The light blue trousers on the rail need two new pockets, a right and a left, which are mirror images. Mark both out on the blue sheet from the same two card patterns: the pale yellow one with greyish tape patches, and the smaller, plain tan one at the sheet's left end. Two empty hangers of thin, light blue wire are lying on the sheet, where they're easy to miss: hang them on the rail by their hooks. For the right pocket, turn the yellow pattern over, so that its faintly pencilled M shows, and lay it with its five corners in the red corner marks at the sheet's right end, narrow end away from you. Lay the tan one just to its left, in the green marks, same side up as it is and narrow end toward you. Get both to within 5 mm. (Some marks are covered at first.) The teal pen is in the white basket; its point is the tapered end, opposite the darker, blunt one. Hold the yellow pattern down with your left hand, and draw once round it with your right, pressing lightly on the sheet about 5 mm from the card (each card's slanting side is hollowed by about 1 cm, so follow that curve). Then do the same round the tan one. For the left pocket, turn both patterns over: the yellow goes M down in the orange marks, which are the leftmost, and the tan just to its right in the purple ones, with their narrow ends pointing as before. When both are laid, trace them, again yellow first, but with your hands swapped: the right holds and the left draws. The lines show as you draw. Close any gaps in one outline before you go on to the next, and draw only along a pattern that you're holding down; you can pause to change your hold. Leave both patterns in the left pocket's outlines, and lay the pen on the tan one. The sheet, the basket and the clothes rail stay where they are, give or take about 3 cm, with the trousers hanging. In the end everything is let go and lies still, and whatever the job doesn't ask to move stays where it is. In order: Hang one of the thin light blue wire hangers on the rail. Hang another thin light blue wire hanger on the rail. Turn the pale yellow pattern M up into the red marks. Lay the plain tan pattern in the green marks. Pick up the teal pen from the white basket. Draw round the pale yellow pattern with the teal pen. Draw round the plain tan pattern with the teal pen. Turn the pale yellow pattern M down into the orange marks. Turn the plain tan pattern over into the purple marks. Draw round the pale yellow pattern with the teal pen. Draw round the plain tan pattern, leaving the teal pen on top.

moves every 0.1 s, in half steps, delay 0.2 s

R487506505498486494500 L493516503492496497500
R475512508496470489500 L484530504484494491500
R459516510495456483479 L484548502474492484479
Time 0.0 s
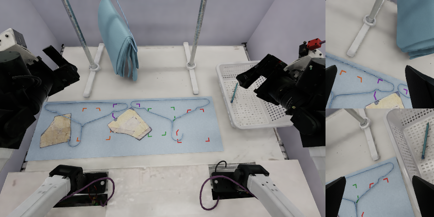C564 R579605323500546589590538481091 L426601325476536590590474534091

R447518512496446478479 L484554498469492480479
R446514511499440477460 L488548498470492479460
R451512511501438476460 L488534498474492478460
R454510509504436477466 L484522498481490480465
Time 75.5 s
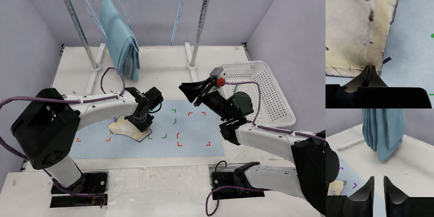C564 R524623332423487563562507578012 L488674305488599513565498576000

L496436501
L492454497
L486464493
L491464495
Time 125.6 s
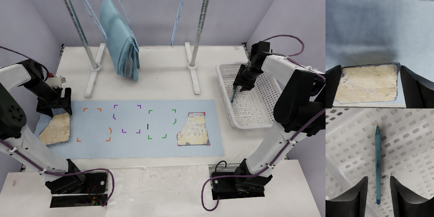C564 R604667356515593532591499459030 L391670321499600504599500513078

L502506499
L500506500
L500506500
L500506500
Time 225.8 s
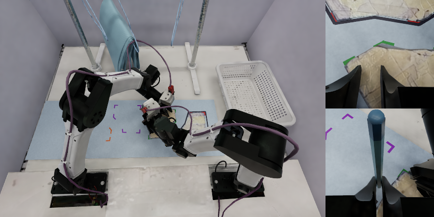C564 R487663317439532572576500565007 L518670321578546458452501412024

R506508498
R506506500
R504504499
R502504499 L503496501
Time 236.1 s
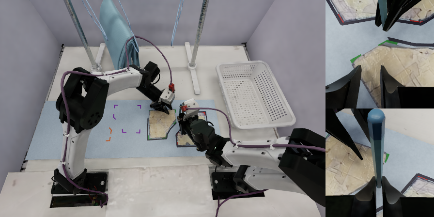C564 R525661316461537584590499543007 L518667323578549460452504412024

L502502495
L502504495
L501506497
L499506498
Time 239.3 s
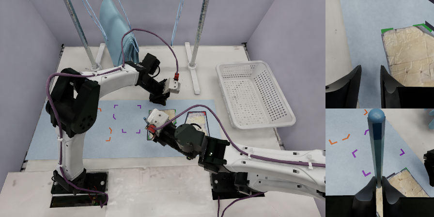C564 R493637296422529555553484583007 L513667335571570488486498401024

R476438462516472498494 L482476520514470514500
R472420455520466501494 L481474523515466516500
R477428464517472504494 L486472519515472511500
R482426466517472504494 L487472520517470510500
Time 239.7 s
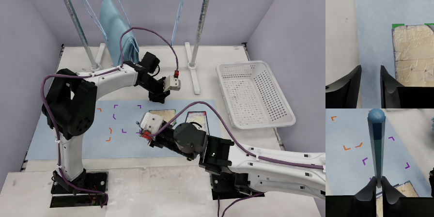C564 R488627291414526545540478589007 L511666338566575499500499400024

R487428468518472502494 L483474517515468511500
R486414465522468502494 L479476517516464513500
R490426470519474503494 L483474517517472510500
R496422474519474505494 L484472515517470510500
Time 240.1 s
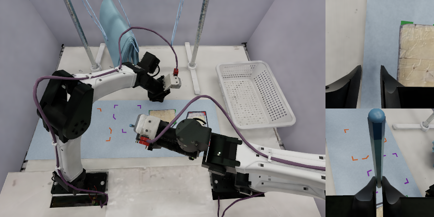C564 R484617287409521535529472592007 L509666339562578508513500401024

R500426478520474503494 L484474513519468510500
R501412480522472502494 L480476510517464510500
R502426484519478503494 L484474508516470509500
R512422491520480503494 L485474510518468508500
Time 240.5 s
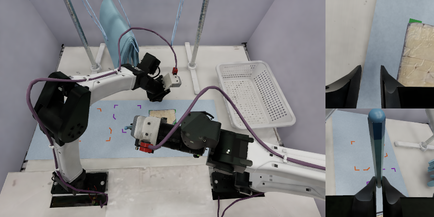C564 R482605283405516525518465592007 L507666340557581517524503403024

R517428495522480500494 L484474508521464509500
R519416499525478499494 L481478501522460511500
R516432498520484501494 L486476503520468507500
R519432499523480497494 L490474502524464508500
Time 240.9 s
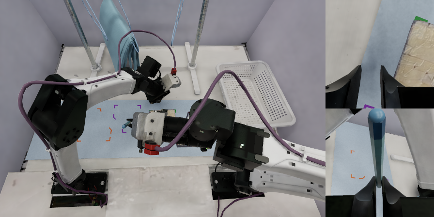C564 R483593282402512517510457590007 L505666339550583525536506407024

R522438502525478492494 L488474498526458507500
R521442509524478490494 L489476494526458507500
R513454516525474486494 L502472482532452505500
R500486522521470477494 L511466478539446502500
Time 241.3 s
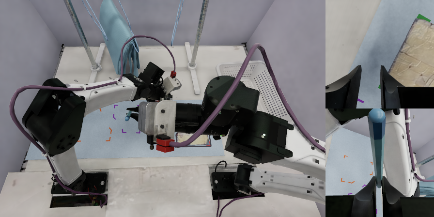C564 R486579284401509511504447585007 L504667335542584534548511413024

R482530531516466466494 L524460469546442497500
R475558534511464461494 L537452464550440491500
R469588525504462462494 L538444472551440482500
R467606520498464462494 L535440480551440478500
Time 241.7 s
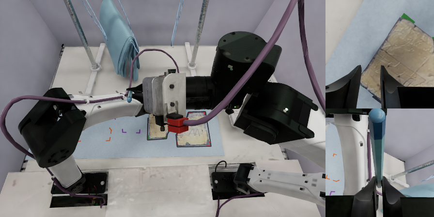C564 R486571290401514502493437578007 L507667327533582548561521423024

R474594510496468469494 L519442494547446477500
R477592507493470472494 L514442497544452474500
R481588507492472475494 L509444496541456473500
R483592511490472476494 L508446493539458474500
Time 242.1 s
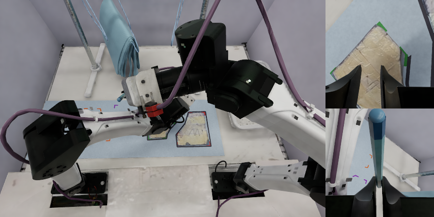C564 R481584294406531488471441575007 L516665319527571565575527439024

R483602511487474477494 L511444489538460472500
R487608510482474477494 L507444491536462471500
R491608506480476478494 L501450491534462472500
R496574500485480484494 L491456499530468477500
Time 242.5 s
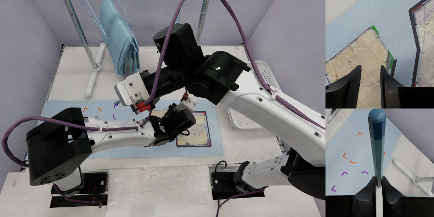C564 R477594297411539479459446573007 L519663315525563574583526450024

R501572497484480487494 L488458503528468478500
R503574497482480488494 L486460501528468478500
R503588501478480487494 L484462498530466477500
R504576500480484488494 L484466498528472483500
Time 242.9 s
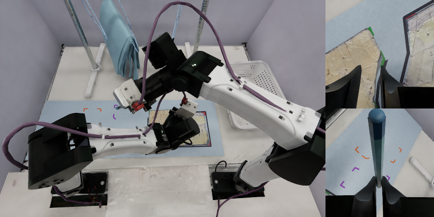C564 R476608299417547470448455573007 L521661312523556580589521460024

R509582496476484488494 L478470500528472483500
R515578494475484491494 L474472504528470483500
R516586496472482490494 L468474502527468481500
R514572497475486491494 L473474502524472484500
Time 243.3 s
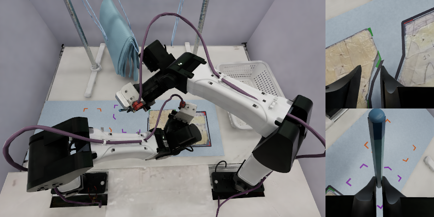C564 R476620301423550461441464572007 L522659311520549585594516469024

R519574493471486492494 L469478504526472483500
R523572489470486495494 L464478506526470483500
R527580492465486494494 L457482504528466483500
R522566491470490495494 L463482504525472486500
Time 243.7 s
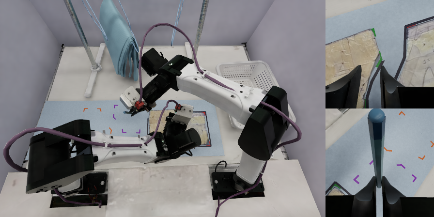C564 R477631302427551454436472572007 L521659310517544588597511476024

R526568490466492496494 L460482507526470485500
R529564486463494499494 L452486508527470487500
R536574488459494499494 L445488509529466486500
R532564487462496498494 L453488506526472490500
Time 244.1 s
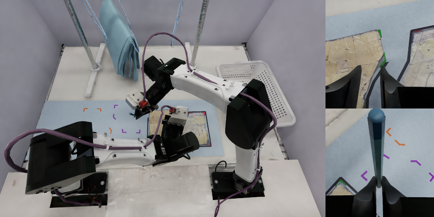C564 R480643304431549446432482571007 L518659310511538592599505486024

R527566492465500494494 L451492507526470490500
R520554492471502497494 L449494507526472490500
R515546494473504498494 L446496506526472490500
R514546492478504498494 L452510504521478498500
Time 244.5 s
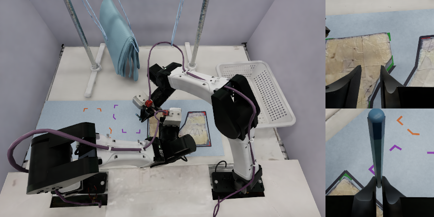C564 R484654305433545441431491572007 L515660310506534594600500494024

R511540489480504499494 L464514501516484502500
R507530486484502502494 L472518500514490507500
R508530482483502500494 L472514500514492507500
R511528478480502499494 L474510500513492506500
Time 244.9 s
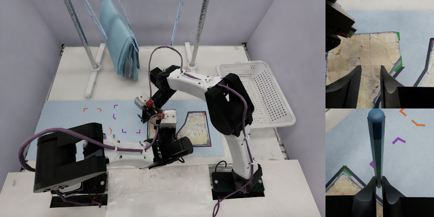C564 R485660307433544440432495573007 L511663310501531595600497499024

R513524478480502497494 L477504501515492505500
R515520477480502497494 L479504502515492505500
R514518475478502498494 L477506501513492506500
R514516475478502498494 L475506501514492507500
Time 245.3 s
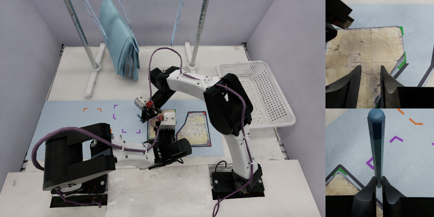C564 R484661307432544441432493573007 L511668310501531595600498500024

R514516475478502498494 L474502500514492507500
R513516480481500497494 L475498501513492506500
R511508485486500497494 L475492501513492506500
R507500491493500498494 L475488501513490506500
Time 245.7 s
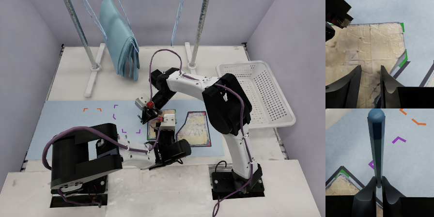C564 R484663306432541439432496573007 L511670310501531595600498499024

R502494495 L475488501514490507500
R501494497 L474488500514492507500
R500494500 L474488500514492507500
R498494501 L477486501514492507500
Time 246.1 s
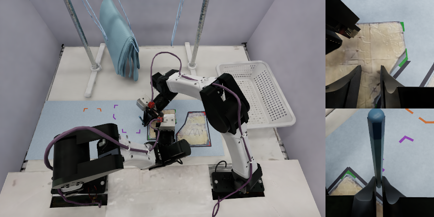C564 R486664304432539437432500573007 L511671310501531595600497500024

R499494503 L479486502511492506500
R499494503 L484486504509492505500
R499494503 L489490504505494502500
R499494503 L493494503
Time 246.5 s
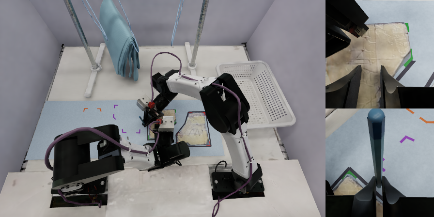C564 R486664304433539437432501573007 L509670310499528596600499501024

R499494503 L496498501
R499494503
R499494503
R499494503
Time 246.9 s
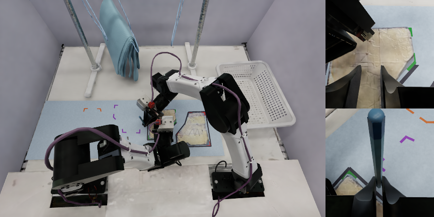C564 R486664304433539437432501573007 L508669311497525597600500503024

R499494503
R498494501
R499494503 L504498500
R499496503 L504498500
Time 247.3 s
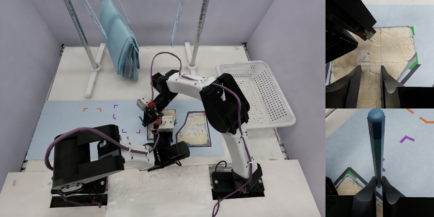C564 R486664304432539437432501573007 L507669310496525597600502503024

R498498501 L504498500
R500500500 L504498500
L504498500
L504496500
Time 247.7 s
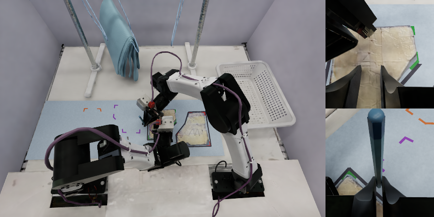C564 R486664304432539437432500573007 L507670310496526597600502504024

L504496500
L504496500
L504498500
L502502499500500500500
L500508500499500503500
L500508500
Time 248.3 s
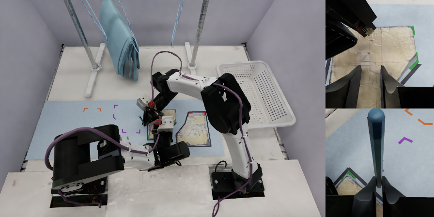C564 R485663305432539438432499573007 L507670310496526597600501504024

L497514499498500505500
L496520500498500507500
L497518499498500507500
L497518499498500505500
L497518499498500505500
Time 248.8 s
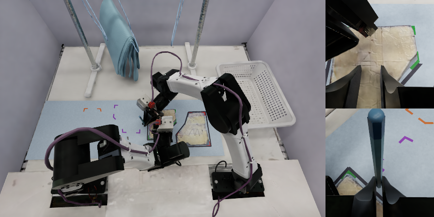C564 R486664305432539438432499573007 L507670310496526597600502504024

L497518499
L497518499
L500516500
L500516500
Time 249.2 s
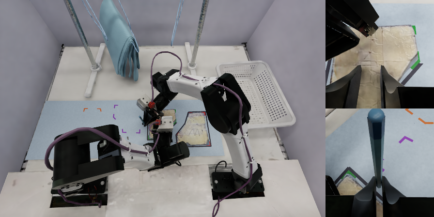C564 R486664305432539438432499573007 L507670310496526597600502504024

L500510500
L500508500
L499508498
L499508498
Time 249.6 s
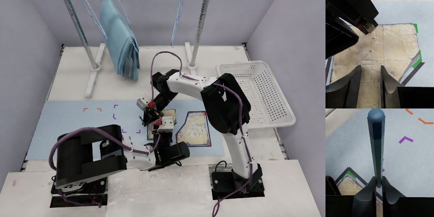C564 R486664305432539438432499573007 L507671310495526597600503504024

R502528506 L499508498
R507556512502502499494 L499508498
R512548515502500495494 L499508498
R519538516500500489494 L499508498
R513528544499506492494 L499508498
R504522569499514496494 L499508498
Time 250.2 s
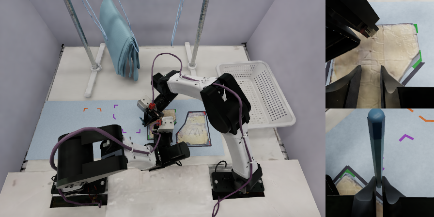C564 R486666305432540438432498573007 L507671310495525597600503505024

R499522580497516499494 L499508498
R502524575495516498494 L499508498
R501526566492514497494 L499508498
R499526558491514495494 L499508498
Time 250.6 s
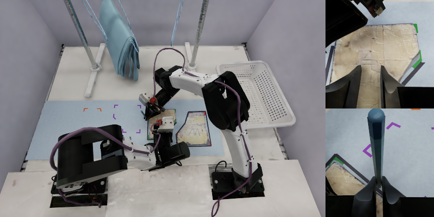C564 R487665314429542443436496577007 L507671310495525597600503505024

R501524556489514494494 L499508498
R502522555489514494494 L499508498
R503524561489514494494 L499508498
R507526562486514493494 L499508498
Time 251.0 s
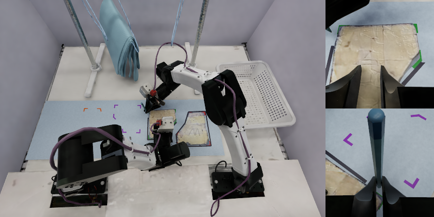C564 R486666321426542447440495580007 L507671310495525597600503505024

R534532536489512494494 L499508498
R559536509493510492494 L499508498
R571534489493510492494 L499508498
R570522492498510494494 L499508498
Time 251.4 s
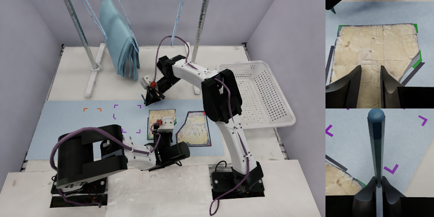C564 R487666331423541452445495583007 L507671310495525597600503505024

R565524502502510493494 L499508498
R562524510504510494494 L499508498
R563524514504510494494 L499508498
R565524513504510494494 L499508498
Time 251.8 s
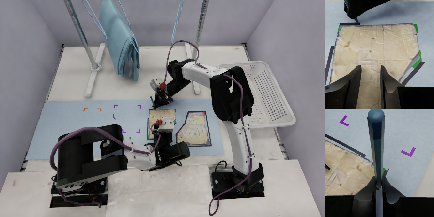C564 R497667328421540454450500587007 L507671310495525597600503505024

R565524511504510494494 L499508498
R564524509504510494494 L499508498
R564524509503510492494 L499508498
R564524509503510492494 L499508498
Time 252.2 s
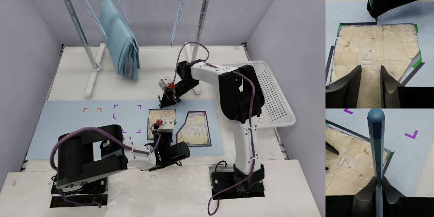C564 R504667329418540458454500589007 L507671310495525597600503505024

R564524509503510492494 L499508498
R566524508503512492494 L499508498
R566524510505512491494 L499508498
R566526510505512491494 L499508498
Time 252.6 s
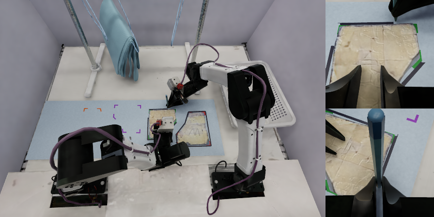C564 R513667330416540464461500592007 L507671310495525597600503505024

R568526510504512490494 L499508498
R571526506504510488494 L499508498
R542524477500500489494 L499508498
R512522448498490490494 L499508498
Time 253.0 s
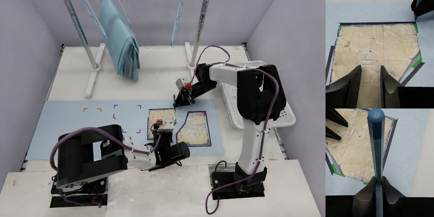C564 R521667331414541470467500595007 L507671310495525597600503505024

R495522439496486491494 L499508498
R495522438496486489494 L499508498
R496522441497488488494 L499508498
R502524441499488487494 L499508498
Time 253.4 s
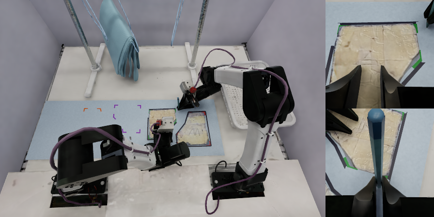C564 R524667326414542470467500594007 L507671310495525597600503505024

R506524439500488485494 L499508498
R507524441501486487494 L499508498
R509522441501486487494 L499508498
R511520435497484488494 L499508498
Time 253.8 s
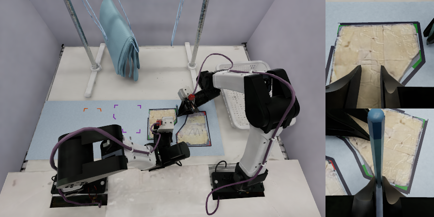C564 R523667318417544466462501593007 L507671310495525597600503505024

R513518428493484488494 L499508498
R503500454494490496494 L499508498
R498484473492498501494 L499508498
R494478491493502505494 L499508498
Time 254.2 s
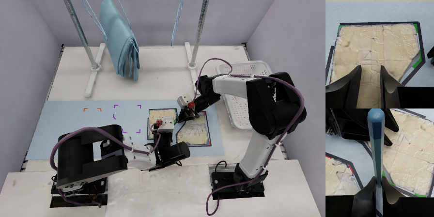C564 R524667310420546462457501590007 L507671310495525597600503505024

R495476504496502506494 L504498499499502498500
R494476507498502505494 L506488500500502494500
R494478511 L509482501501502491500
R491478514 L512478502501500491500
